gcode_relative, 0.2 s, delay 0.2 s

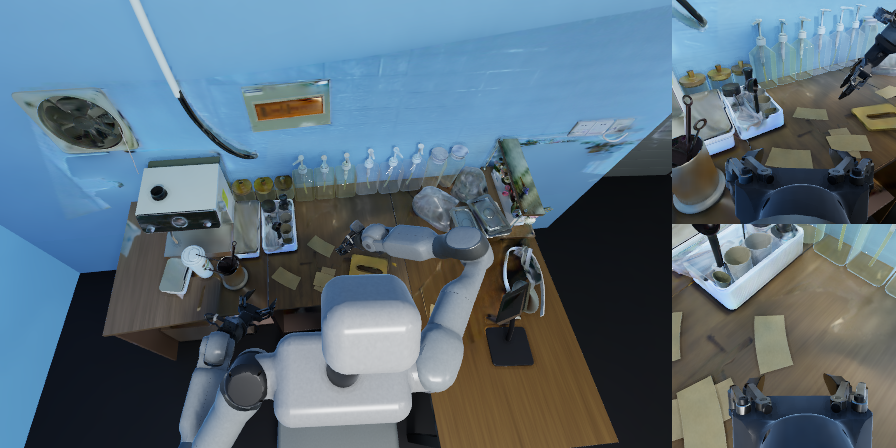R 570 -43 84, 34 36 -87, 73 -68 1, 79. L 322 256 193, 77 -38 -51, -44 -90 0, 89. Camera -109 28 1485, 49 -3 -87, -4 -100 1

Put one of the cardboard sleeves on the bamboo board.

T1 G91 G1 X9.1 Y21.0 Z-9.1 A-1.0 B0.7 C1.9 S79.5
T2 G91 G1 X-6.0 Y3.4 Z-2.3 A0.6 B0.7 C-0.7 S89.4
